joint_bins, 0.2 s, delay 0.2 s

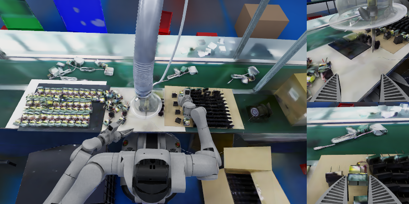R joints -76 -24 -7 -117 61 -64 -46, 641 -236 62, 77 -3 -64, -3 -100 1, 43. L joints 150 35 -36 -159 -32 36 -21, 342 170 124, 67 -49 -55, -63 -78 -7, 86. Camera -191 9 1245, 54 -1 -84, 1 -100 2

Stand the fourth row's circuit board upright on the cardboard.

126 127 126 130 125 133 131 78 128 131 124 128 118 131 132 186
